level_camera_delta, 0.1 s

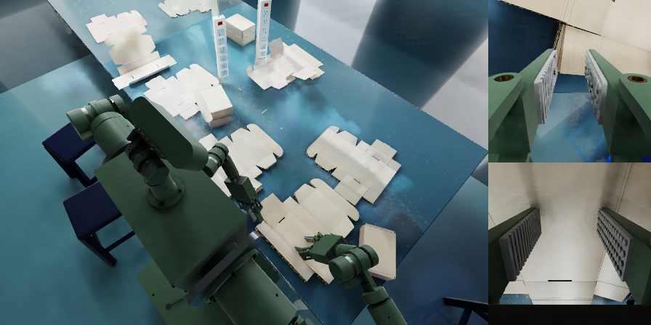R 233 1002 237, -27 91 30, -74 0 -67, 48. L 53 971 332, 38 84 -39, 75 -53 -40, 24. Camera 1033, 0 85 52, 100 0 0

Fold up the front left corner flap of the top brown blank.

R500500500500500500499 L500500500500500500502
